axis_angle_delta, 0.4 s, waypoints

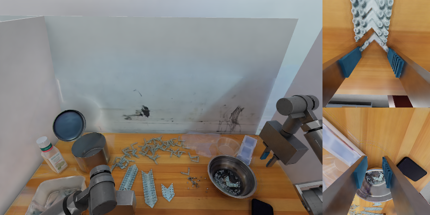R 444 -454 126, 1 0 -100, -99 -15 -1, 28. L 274 154 12, 0 -1 -100, 0 -100 0, 49. Base. Camera 53 0 691, 81 -1 -59, 0 -100 1

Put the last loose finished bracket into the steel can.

right rotation: 0.14 -0.90 0.42 0.1; gripper: 2.8
left position: -0.1 0.2 0.1; rotation: 0.93 0.34 -0.14 0.4; gripper: 0.7
base: 0.0 0.0 0.0
